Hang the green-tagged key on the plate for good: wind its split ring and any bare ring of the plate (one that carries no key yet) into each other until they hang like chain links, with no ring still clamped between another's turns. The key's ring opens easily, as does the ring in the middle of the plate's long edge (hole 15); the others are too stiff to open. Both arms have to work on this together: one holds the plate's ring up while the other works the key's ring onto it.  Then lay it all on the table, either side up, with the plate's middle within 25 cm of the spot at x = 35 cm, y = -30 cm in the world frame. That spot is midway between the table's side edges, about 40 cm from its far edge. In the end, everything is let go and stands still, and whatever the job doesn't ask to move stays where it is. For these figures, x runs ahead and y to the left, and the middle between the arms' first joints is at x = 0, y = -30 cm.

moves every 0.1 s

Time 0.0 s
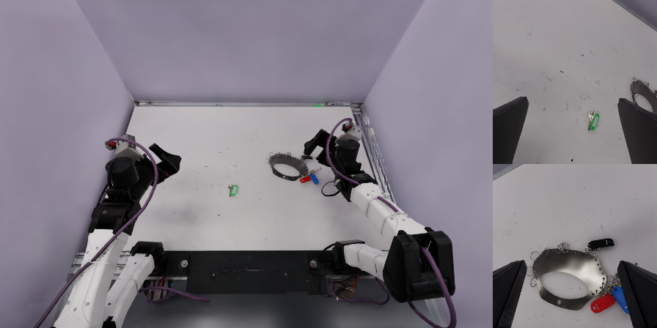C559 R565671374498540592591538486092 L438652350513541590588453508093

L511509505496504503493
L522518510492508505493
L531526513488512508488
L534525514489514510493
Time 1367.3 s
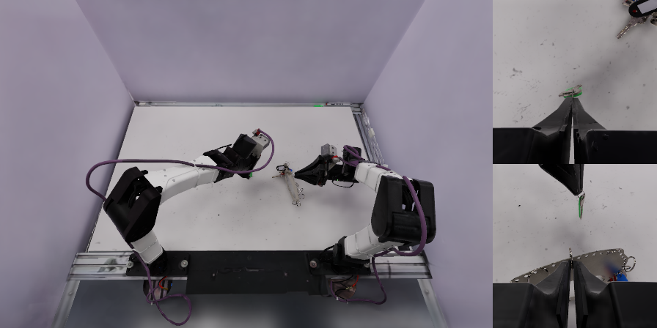C559 R544678345402506517517503598002 L508685362541577549573505432003

L506492504502500497497
L504496503
hold
hold
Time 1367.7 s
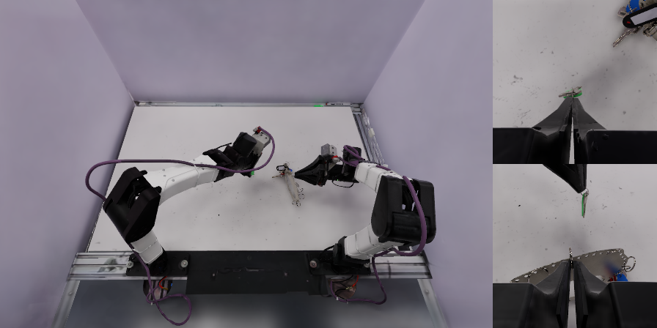C559 R544678345402506517517503598002 L510683363543575551573505432003

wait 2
L499502499
L499502499
L502505499500506500497
L504508499501513499497
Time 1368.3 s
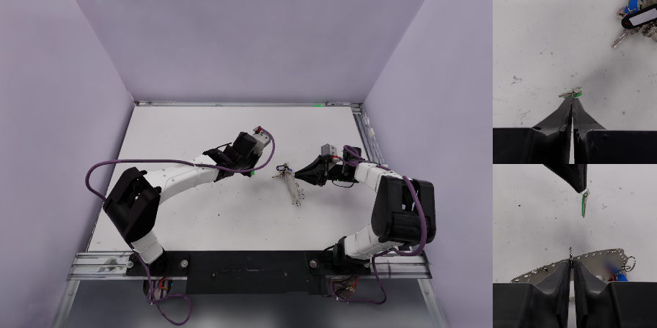C559 R544678345402506517517503598002 L510683362544575550572504430003

L507510500502519498497
L506513500504523498497
R490500502 L506518497505525498497
R480500503 L506522493505527499497
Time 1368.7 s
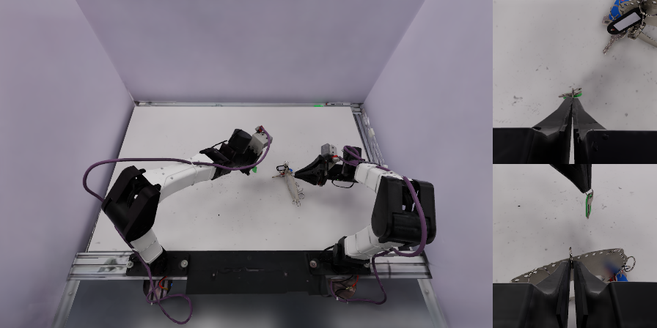C559 R543679345402505517517503598002 L513682364556570544559505419003

R473501505 L506520492506528498497
R468500510 L507518493507528497497
R466501515501503500499 L506519492508528496497
R464502516500505500499 L506519491509527496497
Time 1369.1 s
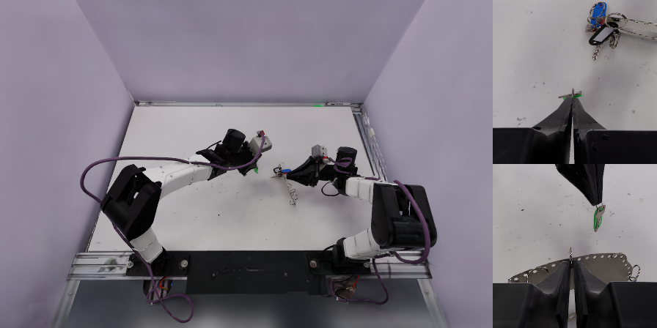C559 R535680344401506513513503599002 L514682363568564536539509408003

R466505515500505501499 L505519490510527496497
R470506515500506501499 L505517489511527495497
R477507515501507501499 L504515489511526495497
R481510514501507500499 L503514489511525495497
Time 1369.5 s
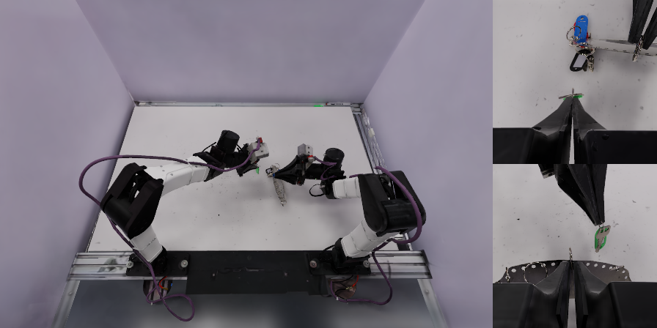C559 R525682346401505513513503599002 L516683361579556526519518404003

R486510511500506500499 L502514489509521496497
R489511510500506500499 L501514488507518496497
R491510510500506500499 L500516487506516497497
R491510509500505500499 L499516487505514497497
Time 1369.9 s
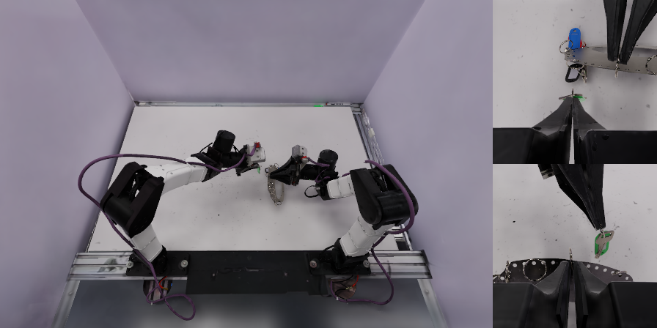C559 R522684347401505513513503599002 L516681360585549520506528404003

R492509508500505500499 L498517488504513498497
R493508508500505500499 L498517489503511498497
R496506508500505500499 L497516487506515497497
R497505507500505500499 L496516485509518495497
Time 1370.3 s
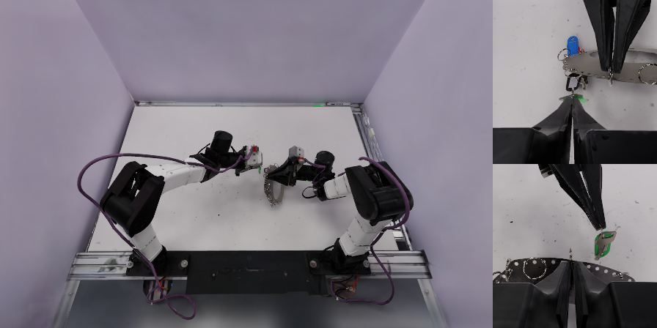C559 R520686348401505514514503599002 L516681359589544515499535406003

R499504507500505500499 L496517486506515497497
R499504507500504500499 L497517487503511498497
R499504506499504500499 L499517488500508500497
R499504505499504500499 L498517489498506501497
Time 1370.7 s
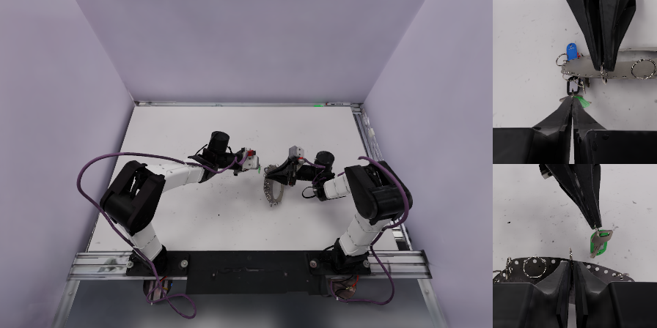C559 R520686348401505515515502599002 L516680358591540510492542409003

R499503505499504500499 L497520489497504502497
R499502503 L496520490496503502497
R500501502 L496519491496502502497
L497512494497502501497
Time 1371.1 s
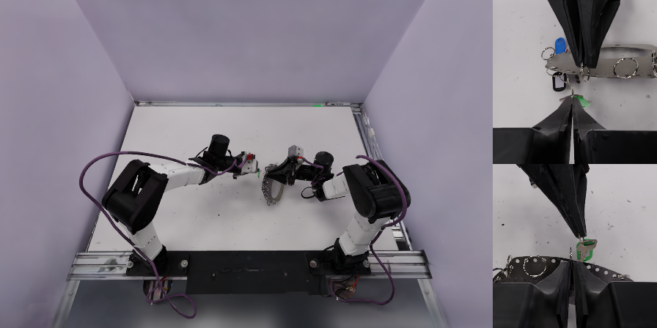C559 R519686350402505518518503598002 L516684356591541507489539409003

L499504498
R500501498
R500501498
R500501498
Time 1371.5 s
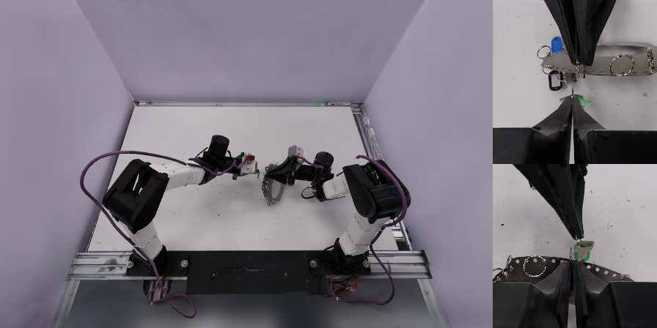C559 R519686350402505518518503598002 L515685355591541506488539409003

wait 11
L500501500496500494497
L500502500493500489497
L499503499489500483497
L500502498487501481497
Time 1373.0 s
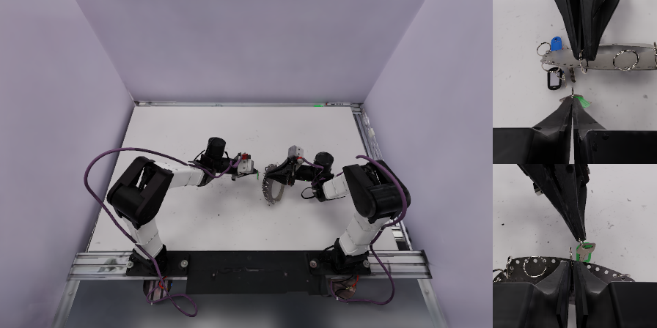C559 R519686350402505518518503598002 L514688356594534505493533406003

L503496497488502478497
L505490498489502476497
L505487497490503476497
L504486497490502476497
